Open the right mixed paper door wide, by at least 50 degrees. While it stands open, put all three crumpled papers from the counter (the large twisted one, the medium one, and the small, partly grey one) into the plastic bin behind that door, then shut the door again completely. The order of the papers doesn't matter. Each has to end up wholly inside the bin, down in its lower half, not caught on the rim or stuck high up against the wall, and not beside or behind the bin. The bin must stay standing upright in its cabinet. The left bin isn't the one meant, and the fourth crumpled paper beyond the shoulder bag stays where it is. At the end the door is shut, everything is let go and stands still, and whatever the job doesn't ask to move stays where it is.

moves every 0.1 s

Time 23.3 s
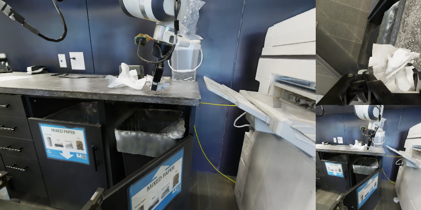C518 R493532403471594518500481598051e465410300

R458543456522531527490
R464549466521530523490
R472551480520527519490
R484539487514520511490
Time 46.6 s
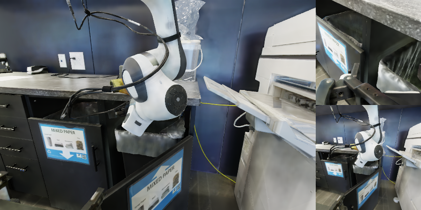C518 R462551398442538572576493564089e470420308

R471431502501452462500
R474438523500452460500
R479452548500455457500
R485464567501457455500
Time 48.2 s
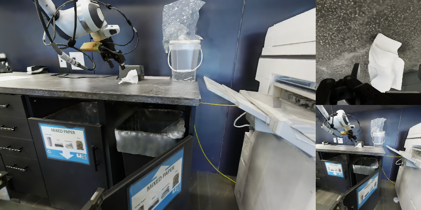C518 R446519464525587541418497557089e425433323

R505512517500497494500e504522512
R505511512499498497500
R503512509
R502513507
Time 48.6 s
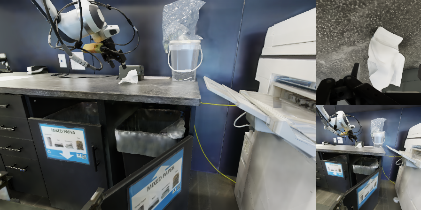C518 R448519466528586542418499557089e425435324

R500513506
R498508505
R498502503
R498498501
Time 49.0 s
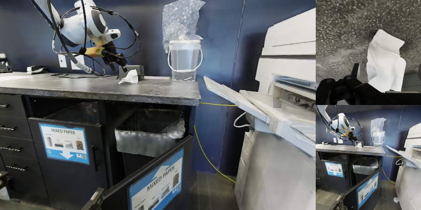C518 R448523468528586542417500556089e426439326

R498496499
R499497498
R499499497
R500500497
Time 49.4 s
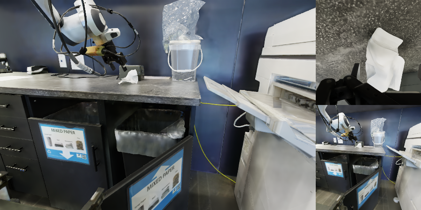C518 R447522468528586542417500556089e426439326

R500501497
R500500497
R500500497
R500500497
R500500497
R500500497
R500500497
R500500498
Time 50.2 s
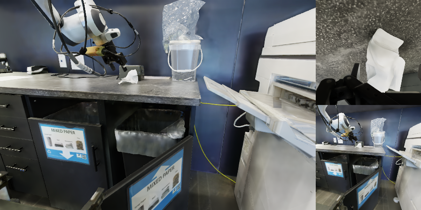C518 R448522468528587541417501555089e426439326

R500499498
R499499498
R499499499
hold
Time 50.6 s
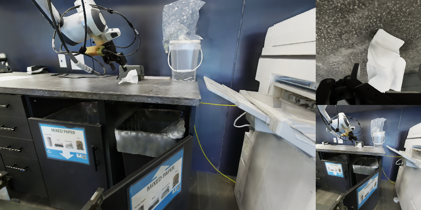C518 R448522468528587541417501556089e426438326

hold
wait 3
R501507504
R503514508501501500500
R507527514501503500500
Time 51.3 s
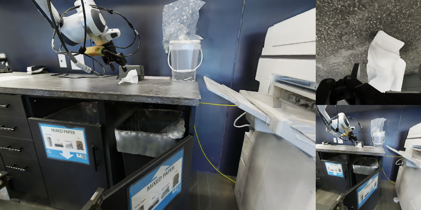C518 R448523467528587540417501556089e427439326

R510539521501504500500
R512544527502504500500
R512544530502504500500
R510536528503504500500
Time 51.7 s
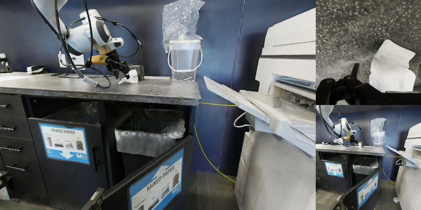C518 R451534470529587539418502557089e428447330

R507528525503503500500
R503517520502503500460
R499509516502503501460
R498505512501503501460
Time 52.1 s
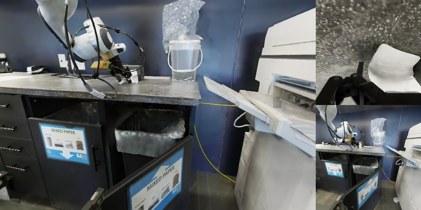C518 R453539473530587540418502557077e430455332

R497504510501502501460
R498504508501502501460
R499505507501502501460
R499504507501502501460
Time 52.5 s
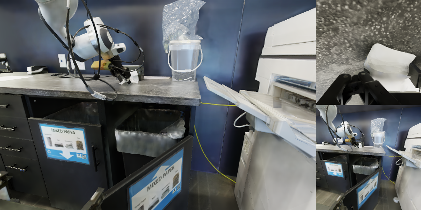C518 R453539474530587540419501558060e431457332

R499504506501501501460
R498504506501501500460
R498504506
R498504505
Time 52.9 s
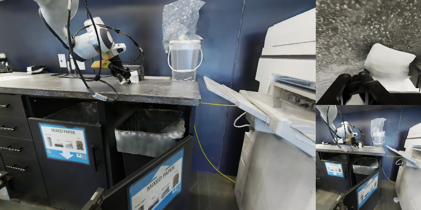C518 R453539474530587539419501559060e431457333

R498504505
R498504505
R497492504
R496480502
R495469500
R493458499
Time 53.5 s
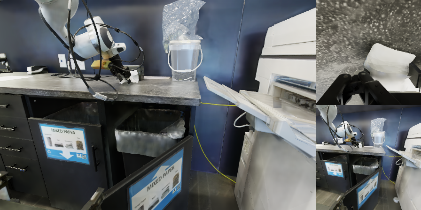C518 R453538475530587539419501559060e431457333

R494461498
R494469497
R494479496
R495487496
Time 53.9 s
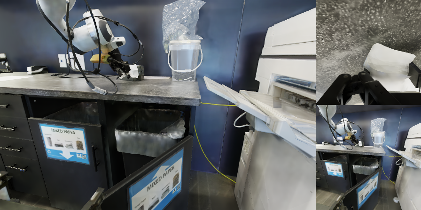C518 R452531475530587540420500560060e431454332

R495489496
R495488497
R496488497
R499489498
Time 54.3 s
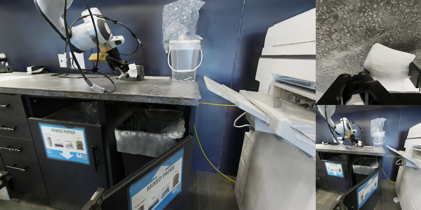C518 R451530475529587540420500559060e430452331

R501494498
R503498499
R503501500
R502502502
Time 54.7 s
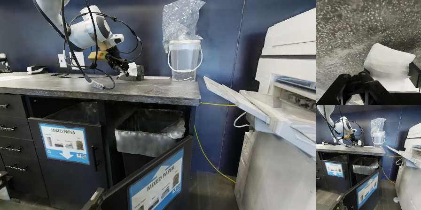C518 R451528473530587539420501560060e429450331

R500501503
R499500503
R499500503
R499500503
R499500503
R500500503
R500500503
R500500503
R500501503
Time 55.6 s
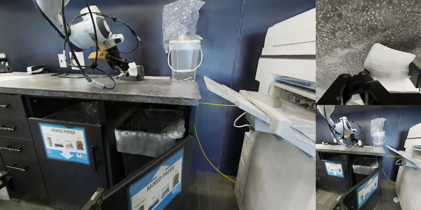C518 R451528474530587540419501559060e429450331

R500501502
R500501502
R500501502
R500501502
R499500496500500503490
R498498489500501507490
R495495474499502514490
R492492457498503521490
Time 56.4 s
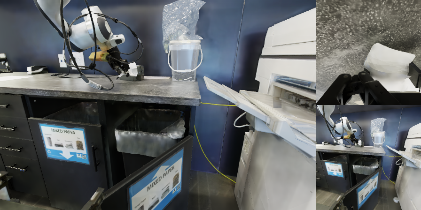C518 R451528474528587541420498560060e430449330

R486486435498504529490
R480480416498505534490
R474477396498506538490
R469476382499506539490
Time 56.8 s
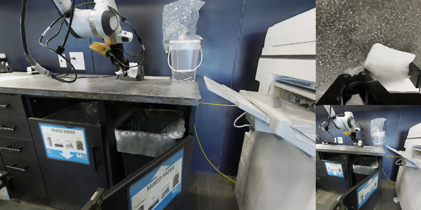C518 R450523460501590543430470564060e437429321

R467481369499507537490
R467490359498508534490
R469503354498510531490
R471509357499512528490
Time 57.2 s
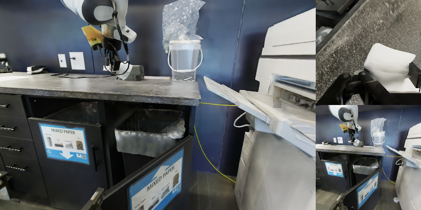C518 R442518431471584546453445569060e446408302

R476513374500514525490
R484509407500511516490
R486514417501512517490
R487528433503514520490
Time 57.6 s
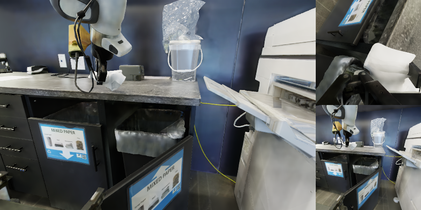C518 R438524405460576552475437573060e446400289

R488526448504512518490
R490539454506513521490
R492552472511516524490
R494570485515520527490
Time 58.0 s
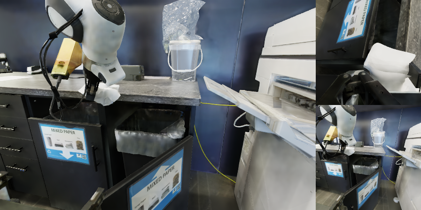C518 R435536394453562563501429570060e450402292

R504580506521523526490
R512584524525526523490e558581580
R519574544528527520490e558597578
R524564559530527517490
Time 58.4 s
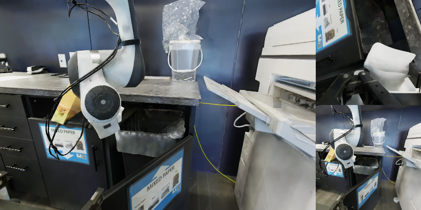C518 R437556399460532586534418546060e463421311

R526547570530525516490
R526533574529522515490
R527520572525518515490
R529510569523515516490
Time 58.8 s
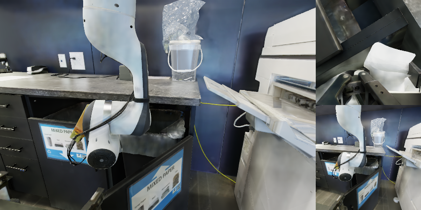C518 R444566419476501597552416514060e473449324

R533504565519511519490e521574508
R537501562517509522490e519568502
R542498559513507526490
R543496556511505528490
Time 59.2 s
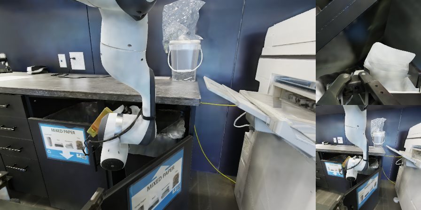C518 R456567437487484598567426496060e477466326

R536496546508503526490
R528497538506501522490
R514499525503500516490
R505500515501499511490e505516497
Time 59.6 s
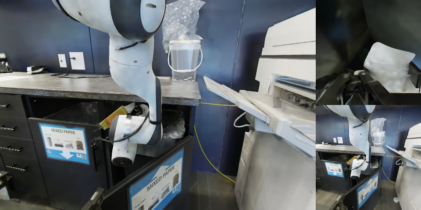C518 R465565446494476597578438490060e478475326

R498501508500499507529e505509497
R497500505500499506529
R497499503500499505529
R496499503500498504522
